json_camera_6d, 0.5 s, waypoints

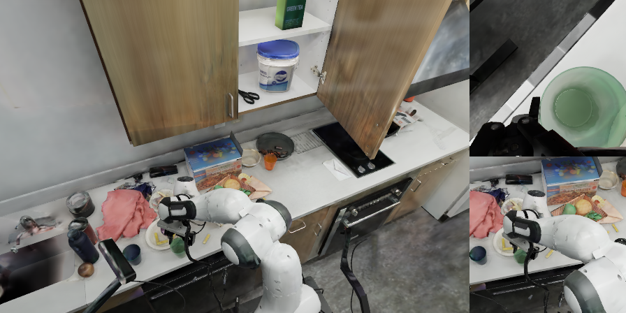R -254 405 1263, -16 91 38, -92 -28 29, 78. Camera 1251, 0 -71 -70
{"arm": {"position": [-0.254, 0.405, 1.263], "rotation": [-0.366, 0.298, -0.881, -0.917, -0.278, 0.287], "gripper": 0.078}}

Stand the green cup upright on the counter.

{"arm": {"position": [-0.253, 0.405, 1.264], "rotation": [-0.368, 0.291, -0.883, -0.916, -0.277, 0.290], "gripper": 0.089}}
